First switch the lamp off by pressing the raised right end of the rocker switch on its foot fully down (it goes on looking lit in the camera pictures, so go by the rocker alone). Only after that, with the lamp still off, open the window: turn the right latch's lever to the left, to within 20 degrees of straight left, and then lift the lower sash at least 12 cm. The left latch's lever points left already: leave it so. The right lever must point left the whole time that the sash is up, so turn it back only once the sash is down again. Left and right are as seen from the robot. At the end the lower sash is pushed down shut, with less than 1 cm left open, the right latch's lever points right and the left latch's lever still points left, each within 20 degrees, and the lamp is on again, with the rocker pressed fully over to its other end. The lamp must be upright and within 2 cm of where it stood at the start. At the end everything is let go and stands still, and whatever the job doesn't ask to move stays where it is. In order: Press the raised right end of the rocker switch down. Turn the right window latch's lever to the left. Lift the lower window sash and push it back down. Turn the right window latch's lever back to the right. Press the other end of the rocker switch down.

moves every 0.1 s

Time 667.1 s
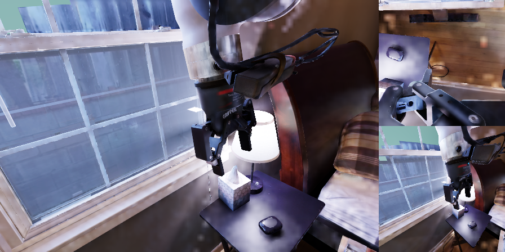C523 R520557326516599495428508431088e610497267

R505510510497503503460
R510519520495506506460
R515528529492509509460
R513526525493508509460
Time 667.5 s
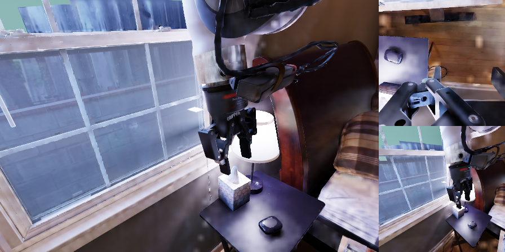C523 R523562332513599490424503435062e610497268

R513527525492508511460
R512528525493508512460
R514530527492509513460
R512525522493507511461
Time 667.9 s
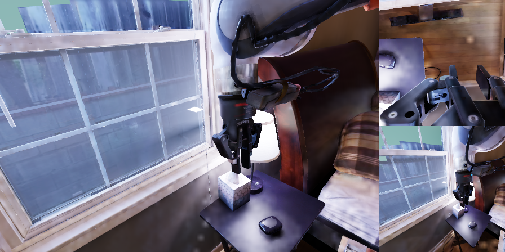C523 R527570340502598481419491442026e611497269

R512525523493508511470
R511526525493508511479
R512529529492509512488
R510525525493507510500
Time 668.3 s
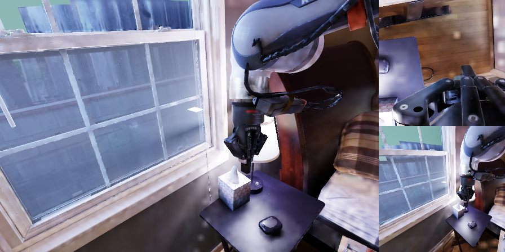C523 R532578348492596475416480451000e610496270

R510526526493508511500
R510527528493508511500
R512529531492509512500
R510524526493508510500
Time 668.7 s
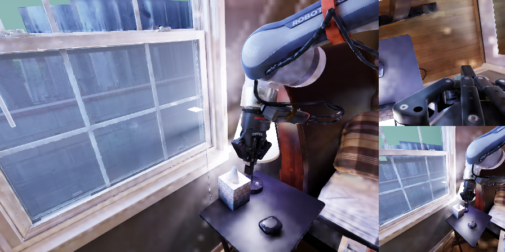C523 R536586355480593469414468460000e608494275

R511526527493509510500
R511527529494509511500
R513530532494510512500
R511525527495508510500
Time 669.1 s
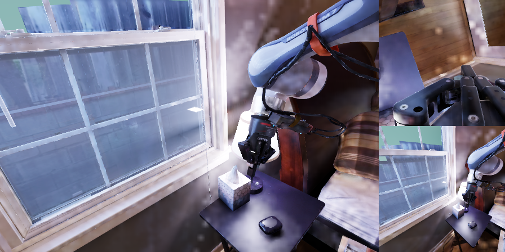C523 R540594363469588465415458470000e604492282

R513527528495509510500
R513527529495510510500
R516529533495511511500
R514524530496509509500
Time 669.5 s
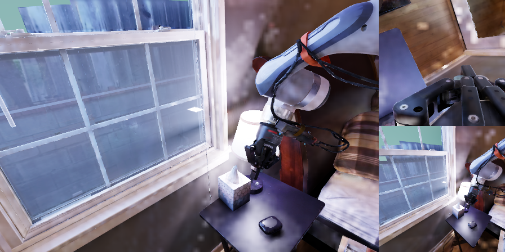C523 R544602369457582463417448481000e600491291

R516526532497509509500
R517527533498510510500
R519530536498512511500
R518526531498510508500
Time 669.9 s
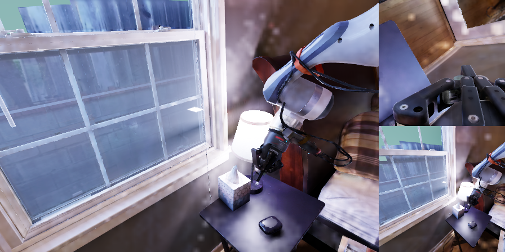C523 R549610377445576465421439492000e595491301

R520528531499510508500
R520529531499511509500
R523531533499512510500
R520525526499510508500
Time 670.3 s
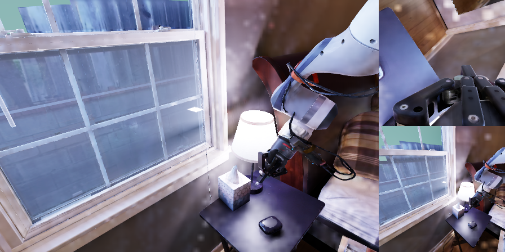C523 R555618384435571472426433502000e589492312

R522526526500510508500
R522527526501511509500
R525529528502513511500
R529532528503515511500
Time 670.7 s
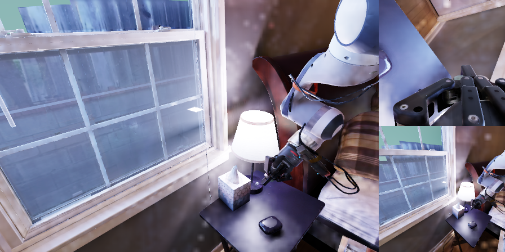C523 R561626390426565481433427511000e584496324

R532534528503515511500
R530533526504515510500
R529533527504515510500
R528533528505516510500
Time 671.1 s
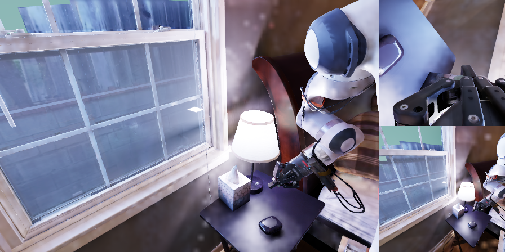C523 R570636396419558496442420519000e582503337

R525530527505515509500
R523531531504516508500
R522531534503517508500
R519528534503516508500
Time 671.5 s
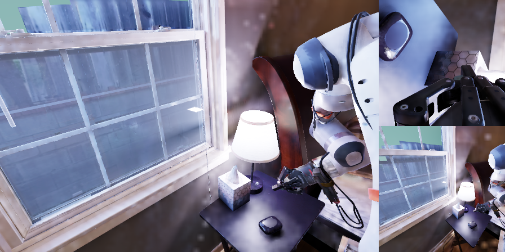C523 R577645403416552513452416527000e583511348

R516529537503516507500
R515529540502517507500
R513526540501517506500
R510525543500517505500
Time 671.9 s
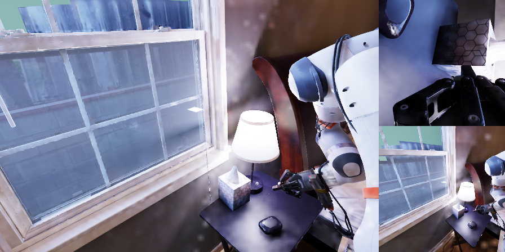C523 R581654413417548528461414533000e585520356

R508524546499518505500
R506520545498517505500
R504520547496517504500
R503520547495516503500
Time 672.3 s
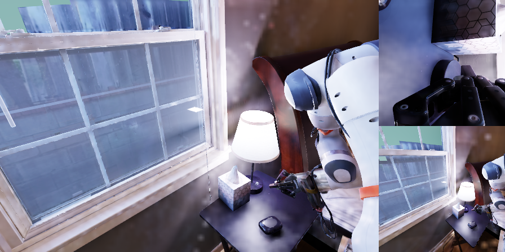C523 R582660424421545541471413540000e586526361

R502518546495515502500
R502513535496512501500
R502510531496510501500
R502508527496509501500
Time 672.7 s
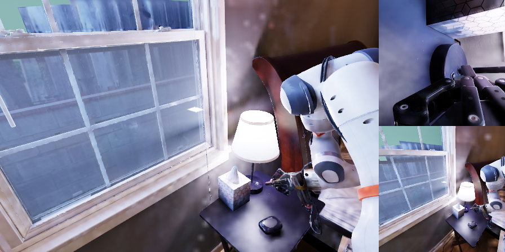C523 R582664434425546547476415546000e584530363

R501507526497509501500
R500506524497508501500
R500506521497507500500
R500505518497506500500
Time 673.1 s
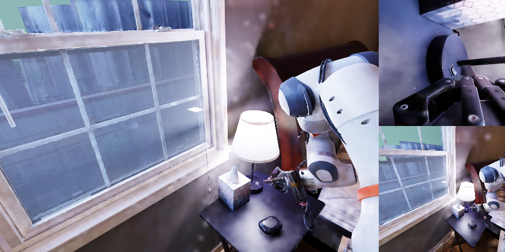C523 R581666439428547550479416550000e584531364

R500505517498506500500
R500504516498505500500
R499505516498505500500
R499504514498504500500
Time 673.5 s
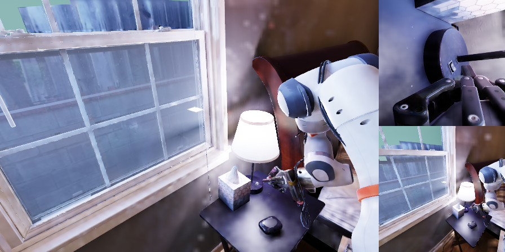C523 R581667442429548552481416551000e583532365

R499503511498504500500
R500502509498503500500
R500502507499503500500
R500501507
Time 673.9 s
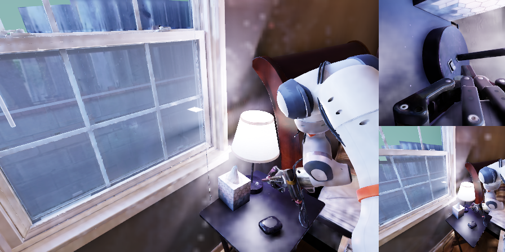C523 R581667443430548553482417552000e583533365

R500501506
R499501505
R499500503
hold
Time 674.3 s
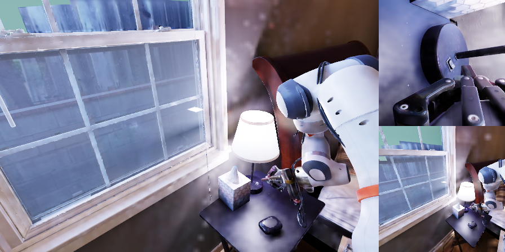C523 R581668444431548554483417553000e583533365

hold
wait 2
R496502505
R491503509
R488504512
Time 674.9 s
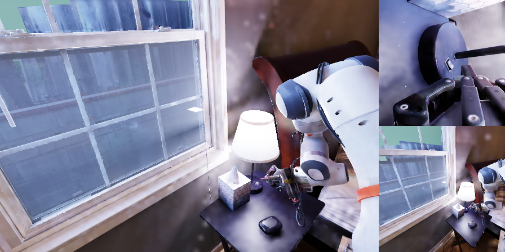C523 R580668445431548554483417553000e582533365

R488505512
R490505510
R493506507
R495507505
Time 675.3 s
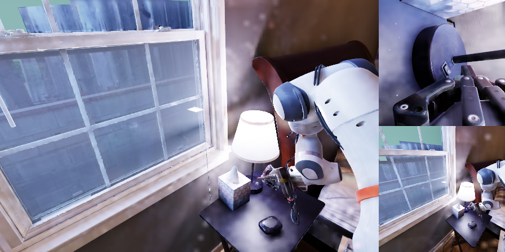C523 R576669448431548554483417553000e581535366

R496508504
R495508504
R495507504
R497505503
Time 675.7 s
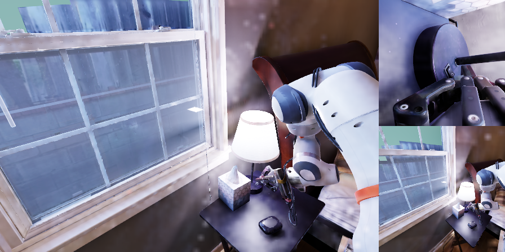C523 R575671449431548554483417553000e581536367

R498503502
hold
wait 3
R501503500
R501506500
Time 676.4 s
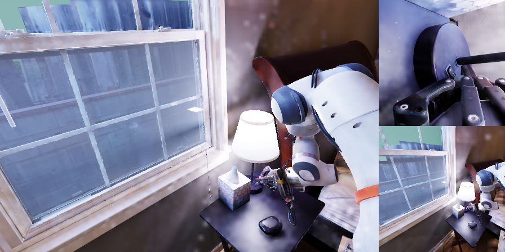C523 R575672449431549554483417553000e580537367

R502507500
R502509500
R501510500
R501510499
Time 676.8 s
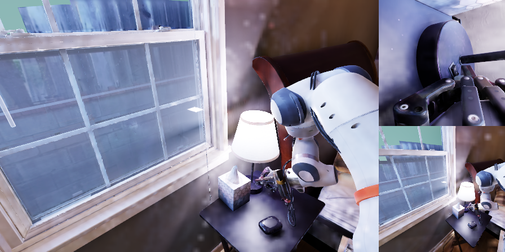C523 R575673450432549554483417553000e580539368

R501512499
R501514497
R501515496
R502518495
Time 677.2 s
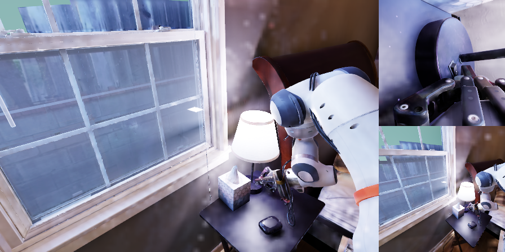C523 R575674451432548555484417553000e580539368

R502521494
R500500500500500500500
R500500500
hold
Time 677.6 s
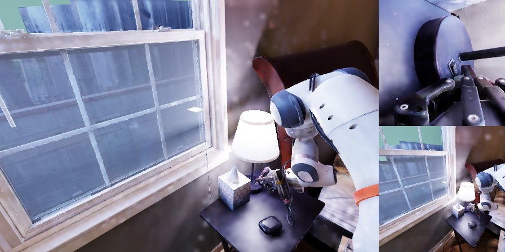C523 R575674452432548555484416552000e580540368

hold
hold
R500500498
R500500498
R516487489500499500540
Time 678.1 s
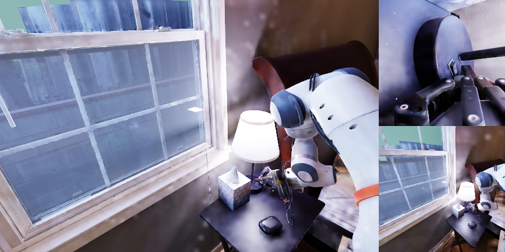C523 R575674452432548555484416552002e581539368

R533474479500499500540
R541464465502492497540
R543457453505486495540
R532451450509480493540
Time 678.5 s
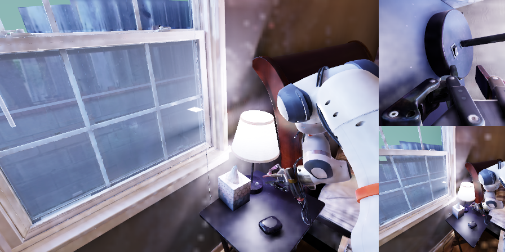C523 R587668445430551551475417550033e585535366

R522448450511476493540
R514449451511474492540
R510449451511474492540
R507448454512474491533
